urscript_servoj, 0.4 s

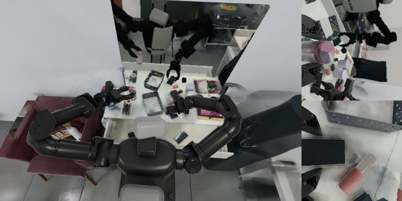R joints 41 -137 -35 -119 -142 30 -28, 439 -167 8, 31 15 -94, 42 -91 -1, 73. L joints -16 128 -14 -140 111 -9 -13, 441 135 267, 61 -73 -31, -77 -64 0, 46. Camera -194 -28 1129, 55 3 -84, 7 -100 1
servoj([0.7188, -2.3900, -0.6047, -2.0743, -2.4798, 0.5200, -0.4804]) # right
rq_move(55) # right
servoj([-0.2727, 2.2304, -0.2509, -2.4433, 1.9423, -0.1621, -0.2244]) # left
rq_move(129) # left

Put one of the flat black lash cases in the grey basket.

servoj([0.7335, -2.3934, -0.6018, -2.0755, -2.4677, 0.5075, -0.4808]) # right
rq_move(52) # right
rq_move(160) # left
